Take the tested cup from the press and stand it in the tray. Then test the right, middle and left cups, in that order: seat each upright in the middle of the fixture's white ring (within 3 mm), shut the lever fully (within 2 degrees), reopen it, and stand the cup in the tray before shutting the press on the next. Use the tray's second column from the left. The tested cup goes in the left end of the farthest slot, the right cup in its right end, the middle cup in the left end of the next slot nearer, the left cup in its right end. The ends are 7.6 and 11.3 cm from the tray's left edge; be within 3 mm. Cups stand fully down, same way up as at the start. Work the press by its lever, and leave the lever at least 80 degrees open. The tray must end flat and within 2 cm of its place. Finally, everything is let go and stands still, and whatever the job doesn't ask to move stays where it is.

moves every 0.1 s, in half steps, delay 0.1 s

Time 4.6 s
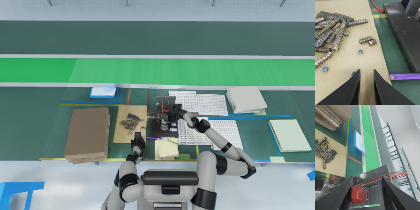C557 R514722395416535542509434574041e609715305 L472801375512551585599500486019e444754255

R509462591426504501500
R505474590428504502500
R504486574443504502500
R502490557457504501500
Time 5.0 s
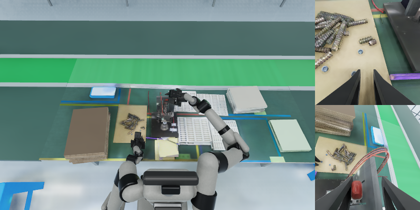C557 R515719409416549524510470595042e603708317 L472801375512551585599500486019e444754255

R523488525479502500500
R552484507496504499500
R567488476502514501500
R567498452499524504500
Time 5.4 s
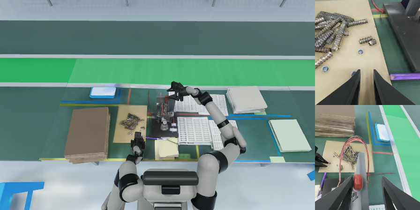C557 R521715410416549523512477597042e603705317 L472801375512551585599500486019e444754255

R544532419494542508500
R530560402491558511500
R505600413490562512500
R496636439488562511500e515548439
